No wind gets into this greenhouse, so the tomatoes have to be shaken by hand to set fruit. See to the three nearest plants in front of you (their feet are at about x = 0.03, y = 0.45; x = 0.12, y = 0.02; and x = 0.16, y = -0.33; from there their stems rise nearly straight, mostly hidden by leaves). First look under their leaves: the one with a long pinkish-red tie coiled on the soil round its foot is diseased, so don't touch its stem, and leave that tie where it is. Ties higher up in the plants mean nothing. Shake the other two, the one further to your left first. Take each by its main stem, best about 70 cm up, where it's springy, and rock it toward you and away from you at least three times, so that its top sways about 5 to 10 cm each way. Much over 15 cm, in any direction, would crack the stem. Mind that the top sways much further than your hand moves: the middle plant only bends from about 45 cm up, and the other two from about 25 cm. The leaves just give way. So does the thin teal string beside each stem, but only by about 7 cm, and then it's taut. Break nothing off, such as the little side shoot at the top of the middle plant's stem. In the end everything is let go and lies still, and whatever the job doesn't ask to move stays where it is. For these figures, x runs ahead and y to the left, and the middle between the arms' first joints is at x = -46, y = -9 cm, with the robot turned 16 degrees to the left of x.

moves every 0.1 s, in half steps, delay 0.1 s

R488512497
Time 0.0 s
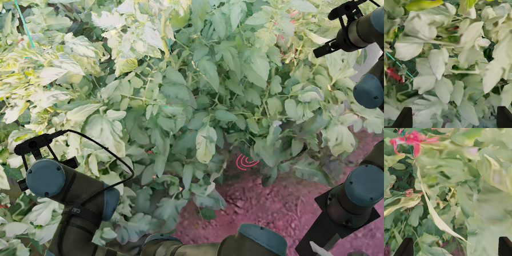C561 R600792477477588543588499548088 L405789373474586544588503547088

R474526494
R440562487
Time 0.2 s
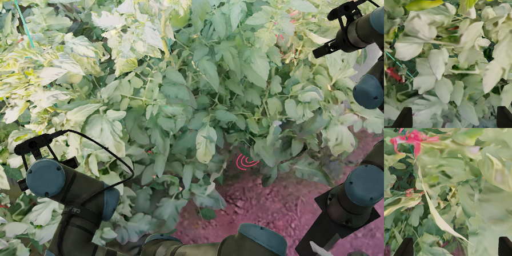C561 R598794476478588543588499548088 L405789373474586544588503547088

R415590483
R402612478
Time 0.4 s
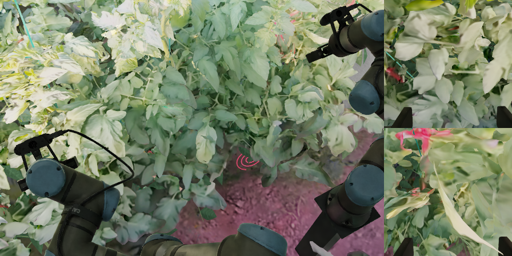C561 R591801475478588543588499548088 L405789373474586544588503547088

R408614479
R413618479500502500500
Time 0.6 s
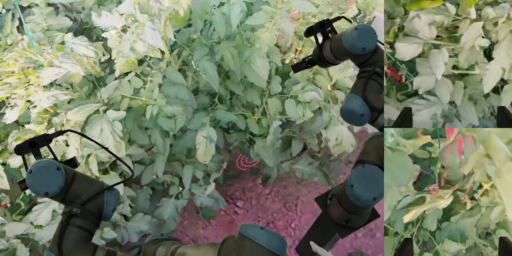C561 R582812473477588543588499548088 L405789373474586544588503547088

R416620481
R420624482500504500500
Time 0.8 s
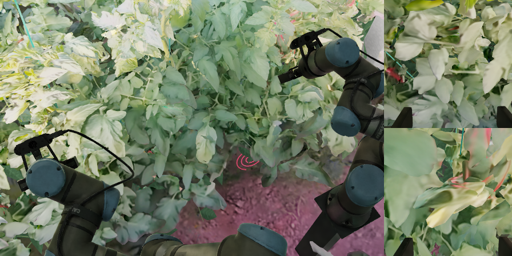C561 R574823471478588543588499547088 L405789373474586544588503547088

R424628482
R430632480
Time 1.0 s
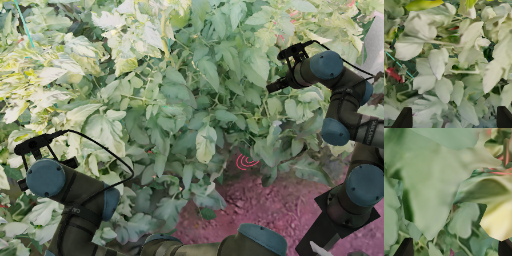C561 R567834469478588543589499546088 L405789373474586544588503547088

R435634483502502501500
R440636483
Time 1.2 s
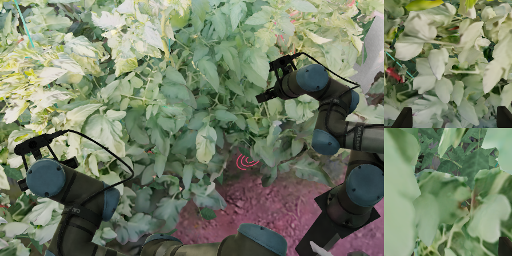C561 R561847468478587543589499546088 L405789373474586544588503547088

R444636483504504502500
R449638481
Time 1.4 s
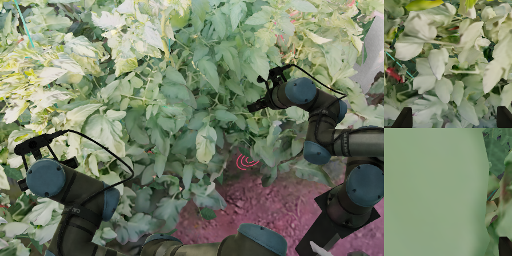C561 R556859466478587544589499545088 L405789373474586544588503547088

R453640482505504503500
R457642482505504503500
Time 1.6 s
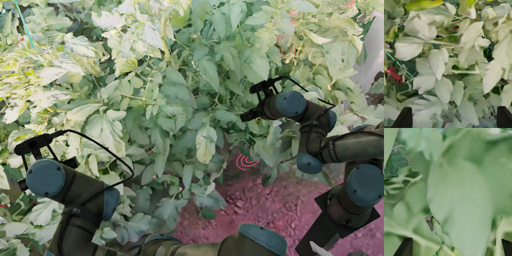C561 R551872465478586546590499544088 L405789373474586544588503547088

R462644482505504503500
R468644483505504503500
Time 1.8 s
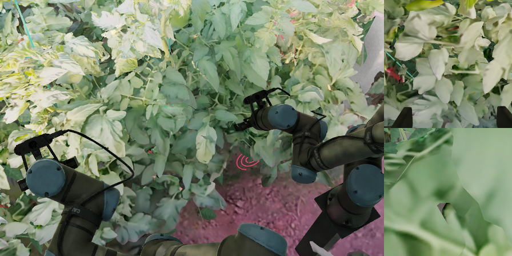C561 R547885463478585548590500543088 L405789373474586544588503547088

R471646482505504503500
R476646480507504503500
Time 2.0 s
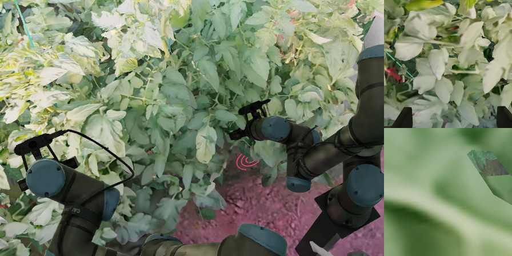C561 R545899461477584550591500542088 L405789373474586544588503547088

R479648479507504503500
R486648478509504504500
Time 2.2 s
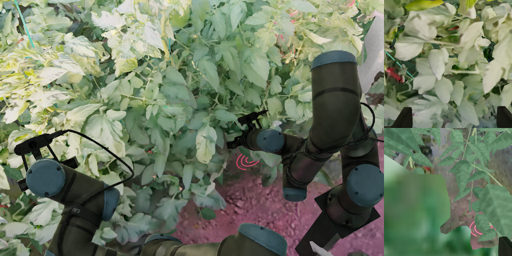C561 R543912459477582552591500541088 L405789373474586544588503547088

R486646478509504504500
R491646476512504503500
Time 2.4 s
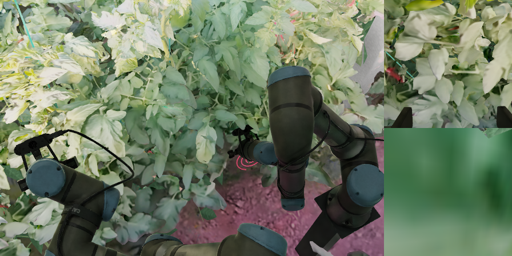C561 R541926457477581554592500540088 L405789373474586544588503547088

R494646475514504504500
R501646474514506507500
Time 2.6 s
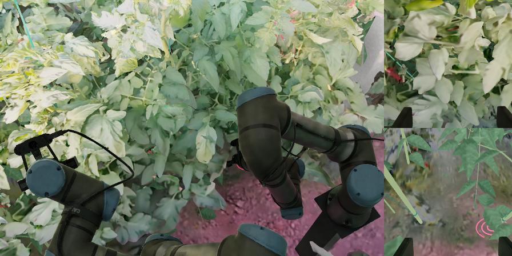C561 R541939455477578558592499538088 L405789373474586544588503547088

R504646473514506507500
R507646470514506507500
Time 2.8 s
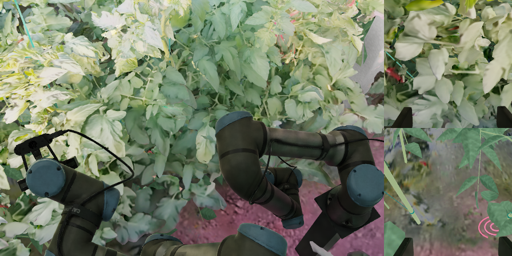C561 R541953453476575562593500536088 L405789373474586544588503547088

R509644467517504506500
R513626468517504506500
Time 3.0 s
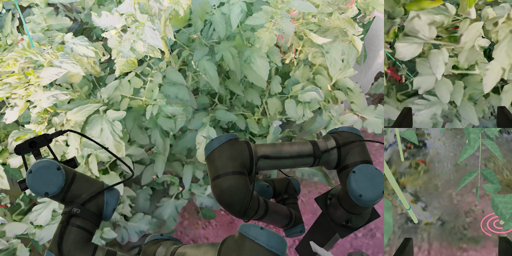C561 R542966450475571566594500535088 L405789373474586544588503547088

R514608471515504505500
R511572481511504505500
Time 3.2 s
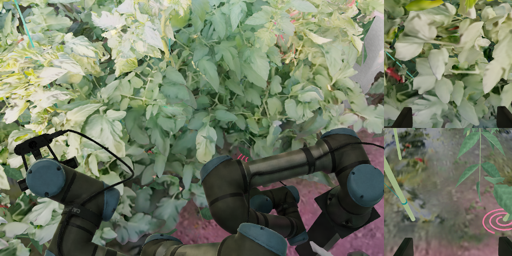C561 R543976447475567570594500534088 L405789373474586544588503547088

R509548486507502503500
R503520495
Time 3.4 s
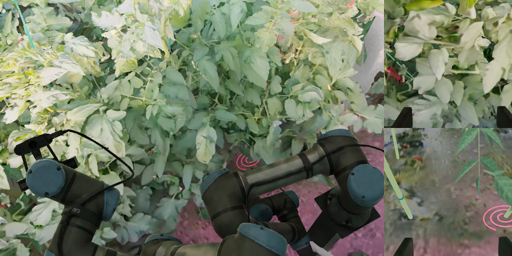C561 R544981446475565572594500533088 L405789373474586544588503547088

R501510498
hold
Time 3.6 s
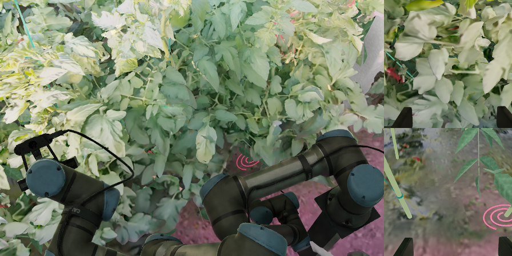C561 R544983445475564572594500533088 L405789373474586544588503547088

hold
hold
R497484505498500499467 L495508511504500502472
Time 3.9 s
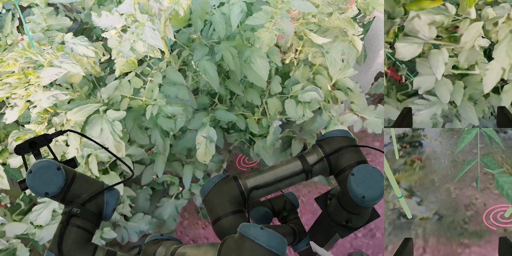C561 R544983445475564572594500533088 L405789373474586544588503547088

R495468511495500497467 L491518524505502503472
R485426524490496498469 L481546555513504506473
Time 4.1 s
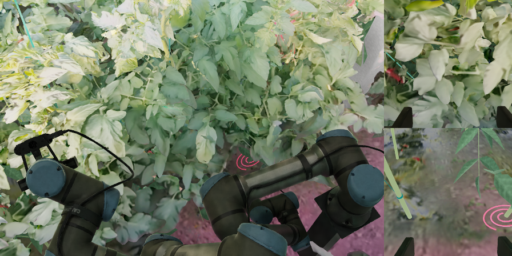C561 R543980446475565572594500533071 L404790375473585546588503547071

R478394532486494496484 L473566576518508508489
R472370536488490497500 L474588585524508509500
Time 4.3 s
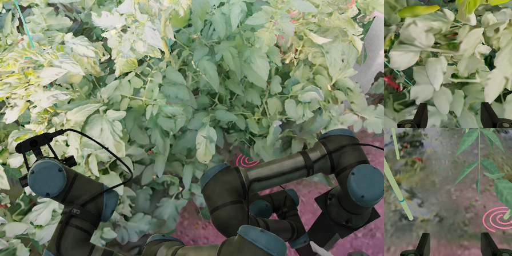C561 R542971449475568568594500535055 L402796382472582550589503545060

R470370530489490495500 L476592579524508509500
R468370525495488497500 L480600572523508508500
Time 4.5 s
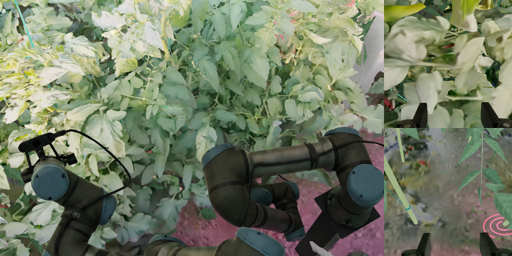C561 R539960452473571565593500538055 L399804389471576558590502543060

R469368523498488499500 L481602568522510510500
R469368519502488501500 L485608559523510508500
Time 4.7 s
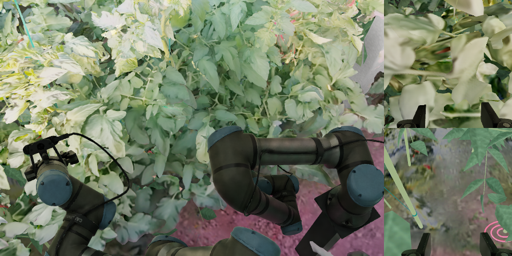C561 R536947454471572563591500541055 L397813395471571564592502540060

R467368518504488502500 L489610557523508508500
R463368514506486505500 L492612549523508507500
